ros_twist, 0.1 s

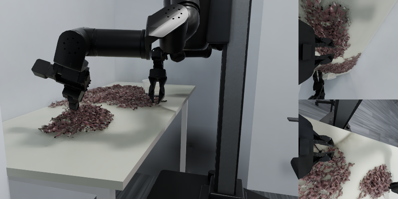R 155 -54 19, -7 49 -87, 99 12 -1, 20. L 358 323 79, 39 -73 -55, -14 -64 75, 22. Camera -164 1203 304, 26 -94 -21, -96 -27 1

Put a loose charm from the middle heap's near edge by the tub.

right_twist: {linear: {x: -0.023, y: -0.013, z: 0.099}, angular: {x: 0.00, y: 0.00, z: 0.00}}
right_gripper: {position: 0.000}
left_twist: {linear: {x: -0.061, y: 0.089, z: 0.172}, angular: {x: -0.10, y: -0.01, z: -0.01}}
left_gripper: {position: 0.033}
